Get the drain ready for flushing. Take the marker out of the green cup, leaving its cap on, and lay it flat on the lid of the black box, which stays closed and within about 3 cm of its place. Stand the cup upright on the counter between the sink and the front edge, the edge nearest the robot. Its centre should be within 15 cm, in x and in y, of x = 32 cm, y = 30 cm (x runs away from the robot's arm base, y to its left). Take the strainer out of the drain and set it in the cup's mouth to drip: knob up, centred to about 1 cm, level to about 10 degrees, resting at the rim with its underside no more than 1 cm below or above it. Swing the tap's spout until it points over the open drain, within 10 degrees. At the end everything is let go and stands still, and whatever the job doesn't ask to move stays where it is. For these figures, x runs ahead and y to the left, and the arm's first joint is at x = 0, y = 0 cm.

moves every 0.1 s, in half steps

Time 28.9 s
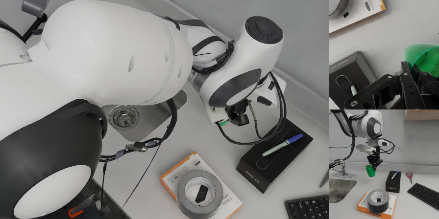C556 R542685369498599512473488595004e461564294

R494504509503500505496
R498502508
R503502505
R506502501
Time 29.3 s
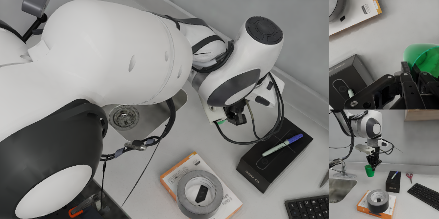C556 R541685370497599513473487595004e461564294

R506502501
R507500503
R503500505
R502498503
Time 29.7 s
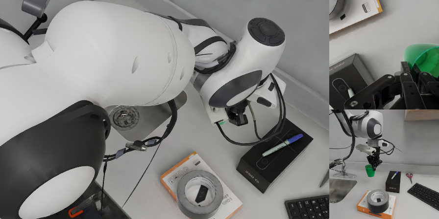C556 R541685370497599513473486595004e462564294

hold
hold
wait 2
R469498497
R439496496
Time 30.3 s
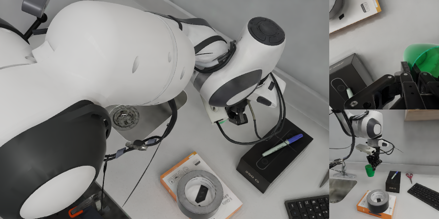C556 R541685370496599514473486595004e462564294

R438496494
R419496488
R407492482
R395492478
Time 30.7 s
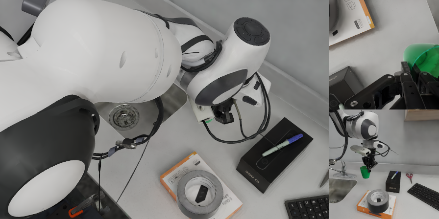C556 R531687372493599514471485595004e458563294

R412492478498502494496
R410494475498504494496
R408498476500506493496
R399502477500506493496
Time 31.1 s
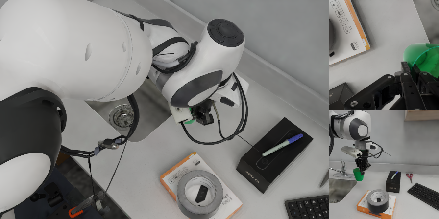C556 R518687371492599514470485594004e451560292

R416502477499506491496
R414500477499508491496
R411500476499508491496
R402502478499508491496
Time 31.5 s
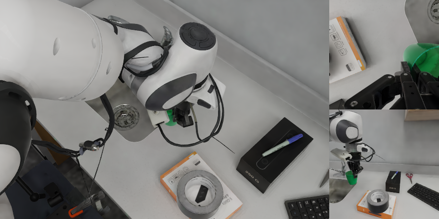C556 R506689371492599513470485594004e444558291

R421498477499508491496
R417498475500508490496
R416498473500508490496
R406502473500506490496
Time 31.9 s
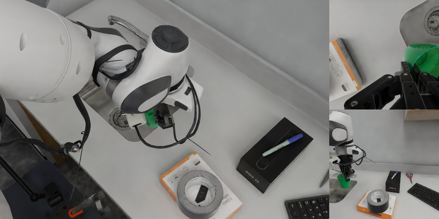C556 R494691371492599513470485594004e438557289

R424500475500506490496
R421500474500506490496
R419500474500508490496
R410502475502508492496
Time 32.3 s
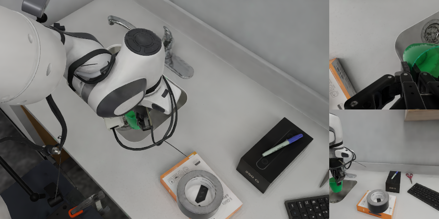C556 R481693370491599512470485594004e432556287

R427500475500508490496
R427500472502508489496
R425500472502508489496
R415502471502506489496
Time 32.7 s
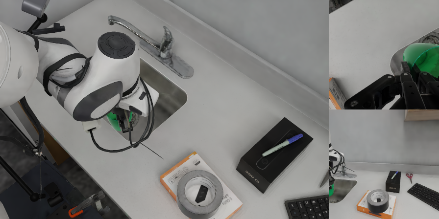C556 R469695370491599512470486594004e426556285

R432498472502506489496
R433504473502506489496
R433510473502508489496
R429518474503508491496
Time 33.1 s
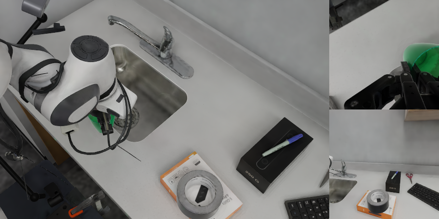C556 R457697370491599512470486594004e422556283

R443516474503508491496
R460524474503506491496
R476528475502506489496
R485532479503508491496
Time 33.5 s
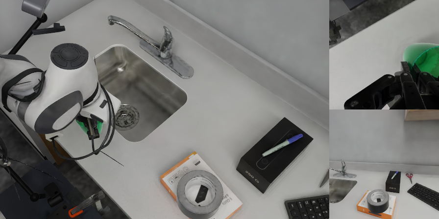C556 R449700368493599512470486594004e421556283

R486536483503508493496
R487536485501506494496
R489532488502506496496
R493528490502506496496
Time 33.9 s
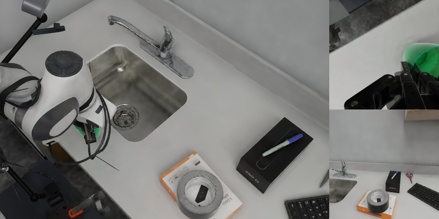C556 R447704368494599513470486594004e422556286

R498526489502506496496
R499526488501506494496
R501526487501506494496
R501524487501504494496
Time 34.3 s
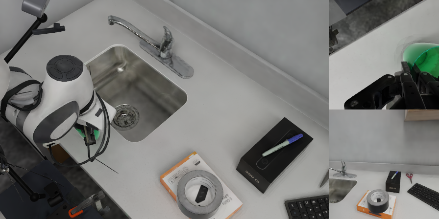C556 R447707368493599513471485595004e426556289

R504518485501504494496
R507514485500504493496
R507508485500504493496
R507506485500504493496
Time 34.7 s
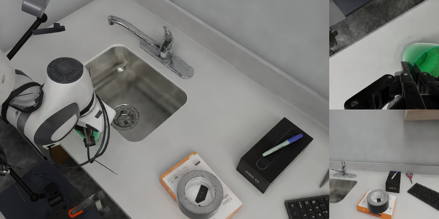C556 R446708368493599513471486595004e427557291

R510504486500504493526
R510504486500504493526
R507504485501502494526
R506504488501502497516
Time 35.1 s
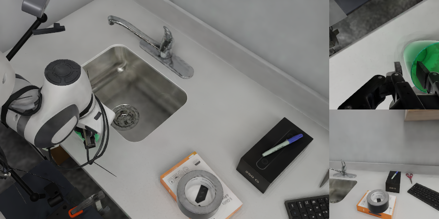C556 R447709367495599513472486595027e427557291

R504500492501500497505
R501498497
hold
hold
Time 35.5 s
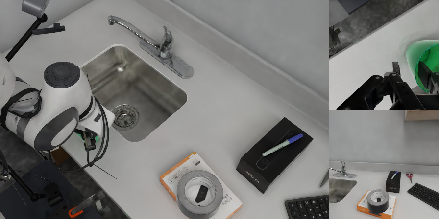C556 R447709366496599513472486595030e427557291

hold
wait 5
R503496501
R504496499
R504498499
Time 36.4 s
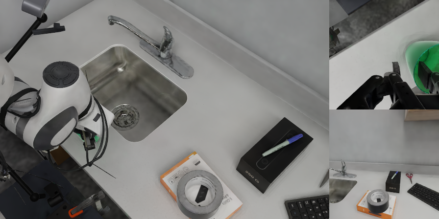C556 R447709366496599513472486595030e427557291

hold
hold
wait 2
R504464492
R508428487
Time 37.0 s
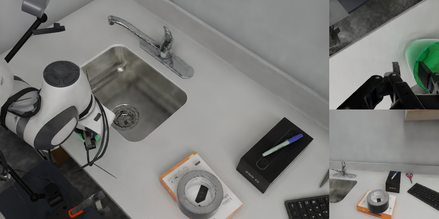C556 R448708366496599513473486595030e426556289

R535424483498502504500
R560428485499502506500
R573448486500502510500
R581484495497504514500
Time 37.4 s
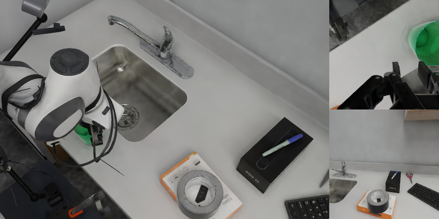C556 R456698363496599512476487596030e418556279

R588512507495504518500
R589528516492504520500
R571552543491502523500
R555572566493502525500
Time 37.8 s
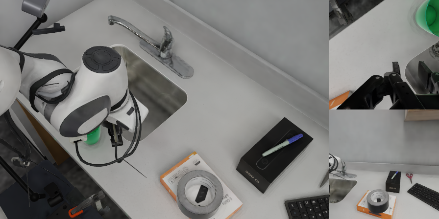C556 R468698363493599510479489597030e425556283

R540584582494502526500
R529592592494506526500
R525596597494508523500
R521592595496508522500
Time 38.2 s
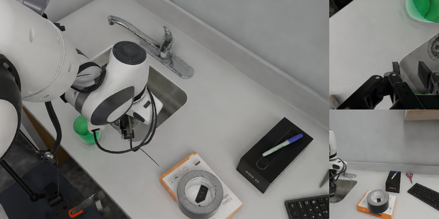C556 R471707372485599506482492598030e442559296

R516576576498506518500
R515568567499506516500
R512560560499504513500
R509554555498504511500
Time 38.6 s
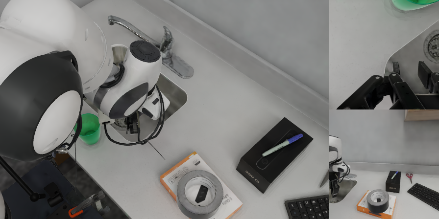C556 R473714379480598505484492598030e453564304

R508550550498504511500
R506546544498504511500
R504544538498504511500
R506542533497502509500
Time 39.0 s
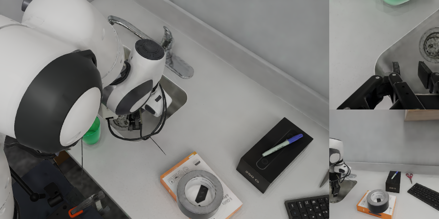C556 R474717384479598505486492599030e456567308

R503540529497502509500
R502538528497502509500
R502538528497502509500
R503534522498502508500
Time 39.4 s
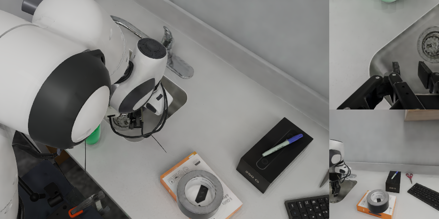C556 R474719386478597505486492599030e458569310

R503532518498502508500
R502530513498502508500
R501528512498502508500
R501526512498502508500
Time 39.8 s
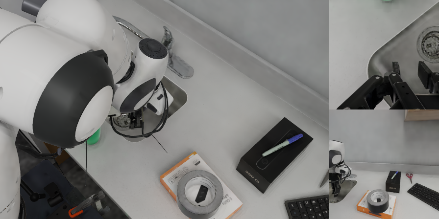C556 R475720387478597505487492599030e459570311

R501526512498500508500
R501524512497500507500
R500522507
R499514503
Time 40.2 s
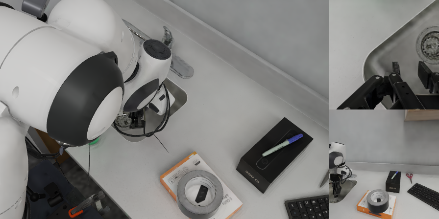C556 R475722388475597504488493599030e462572313

R500506500
hold
R501492497
R501492494
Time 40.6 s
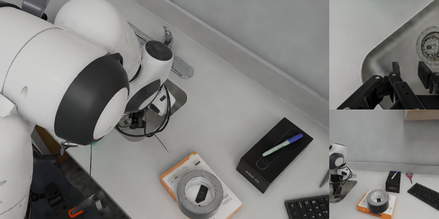C556 R475724389474597503488493599030e463573314

R501492494
R499492496
R499492496
R499492496
R499492496
R498494494
R498496494
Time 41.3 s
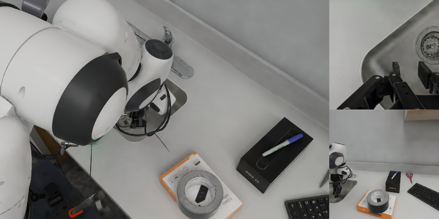C556 R475723389474597503487493599030e462573313

R498498494
R497500492
R497502495
R498502497
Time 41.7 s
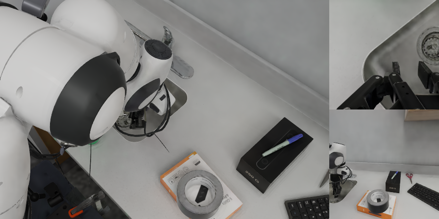C556 R475723388474597503487494599030e462572313

hold
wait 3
R497506507e507506503
R485522517498498504500e525522515
R472546534494496509500e551548528
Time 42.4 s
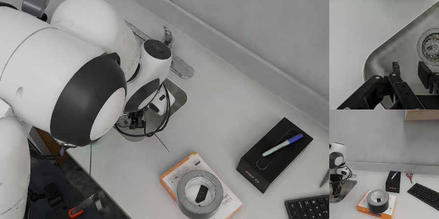C556 R474723388475597502485494599030e463573313

R454574553489496515500e582584545
R444600577486498522500e613624558
R444618602487500526500e635664562
R453628618489506527500e646696557
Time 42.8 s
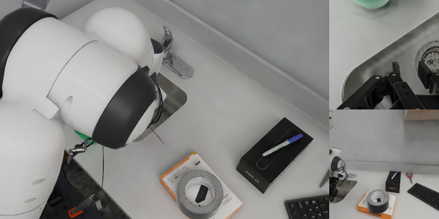C556 R466732394470595494479499598030e473584317

R467628625492514527500e642718543
R484622625495524525500e629726525
R503610617498530521500e609720510
R516598603498534518500e584704498
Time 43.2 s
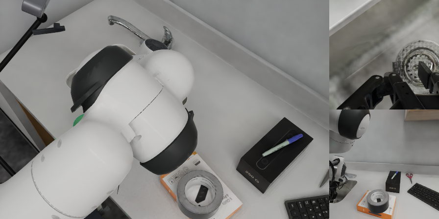C556 R464745409463593495485500599030e490608321

R522582585497532514500e559674494
R516564562496526512500e538634496
R506546540497520509500e519592499
R494532523496514508500
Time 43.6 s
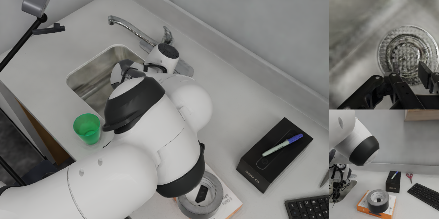C556 R468752417460591500494498600030e496624319

R489524512495510506500
R486520507493508505500
R486520505493506505500
R488522504493506505500
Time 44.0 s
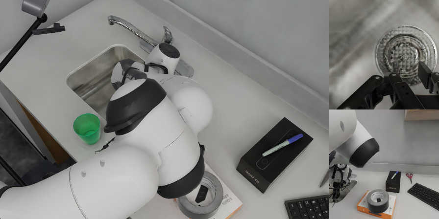C556 R468752418459591499496499600030e496625319

R489522505495506503500
R490520507
R493514505
R495506503
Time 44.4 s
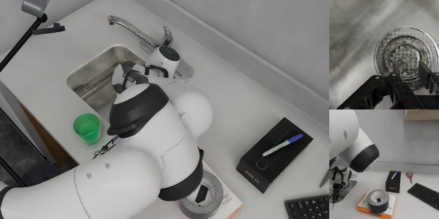C556 R467755418457590499499500600030e497629319

hold
R501494502
R503494501
R503496498
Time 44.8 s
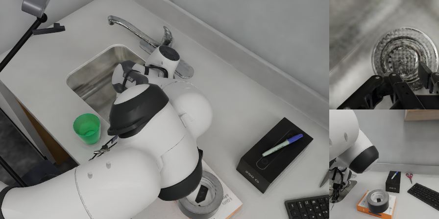C556 R466755419457590499499500600030e496630320

R504496495
R504496495
R504496495
R504496495
R504496495
R495514496
R487532499
R487534499
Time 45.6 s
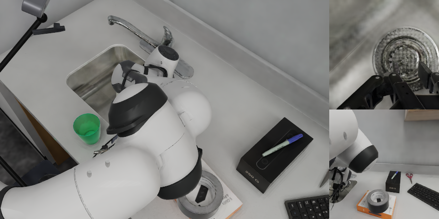C556 R466756418458591498498501600030e496629321

R483542504
R484544509
R485546513
R486540515507502503500
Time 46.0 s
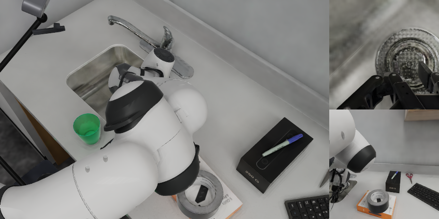C556 R464760417459591496497503600030e495630322

R487538516507502503500
R487536516505504504500
R487538516505504504500
R487538516505504504500
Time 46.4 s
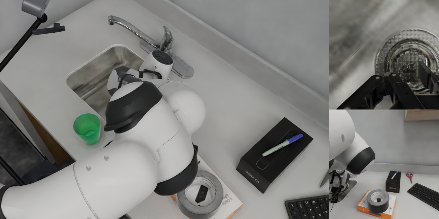C556 R463762417459591496496503600030e494632323

R485540517507504503500
R487538516507504503500
R489532515507504503500
R490528514505504504500
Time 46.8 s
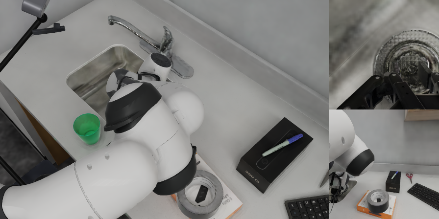C556 R462765417459591496496503600030e494634324

R493522515505504504500
R494520516505504504500
R493520515505504504500
R493520515505502504500
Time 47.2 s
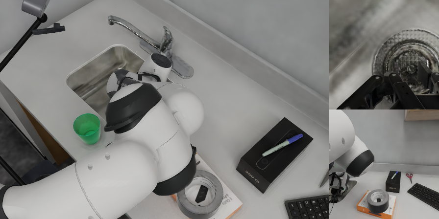C556 R462765417459591497497502600030e494634324

R492518513
R494514509
R497508507
hold
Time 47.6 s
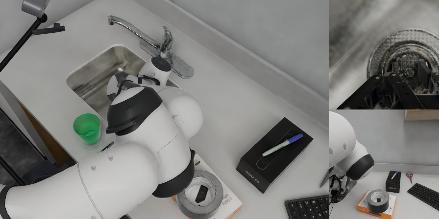C556 R461768419457590499499501600030e494637324

R501494502
R500492500
R500492500
R499494498
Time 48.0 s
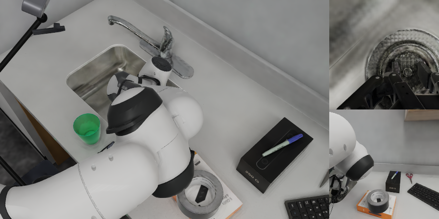C556 R461768419457590499498500600030e494638324

R501494497
R501496494
R501496494
R501496494
R501496494
R501496494499500498470
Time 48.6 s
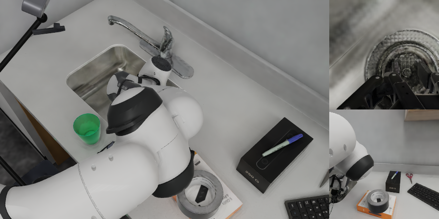C556 R461768419457590499498500600030e494638324

R501496494499500498470
R501496494499500498470
R501496494499500498484
R501498497500502500487
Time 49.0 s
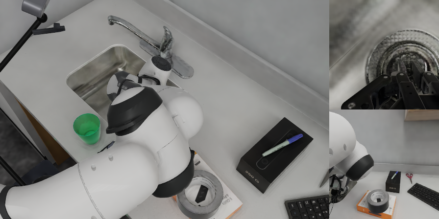C556 R461768419457590499497500600013e494637324

R501498497500502500487
R501498497500502500487
R501498497
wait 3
R501498497
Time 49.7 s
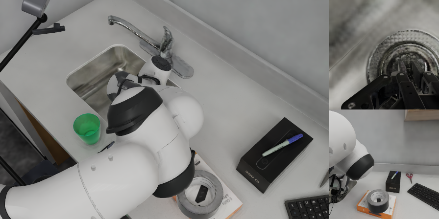C556 R461767419457590499497500600013e494637324

R500494500
R500474500
R500454500
R501422497499502498490
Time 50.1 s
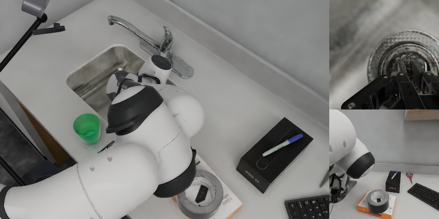C556 R461764419458591500498500600013e495634323

R500394493498506501490
R497366482498512501490
R496346469497518502490
R493336459497524502490
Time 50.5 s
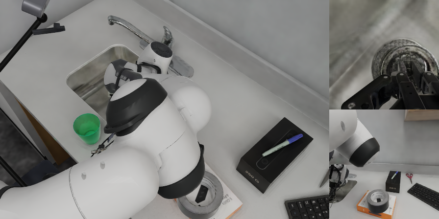C556 R462747419458591503505499600012e497622317

R494332453497526502490
R494334453498526501490
R494334456498526501490
R491338452498528501490
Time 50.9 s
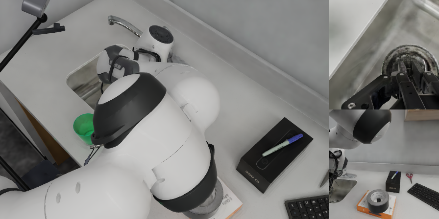C556 R462723412458591508519500598012e497603304

R491342445500530500490
R485360423500530500490
R482376400502532499490
R481408394502528499490
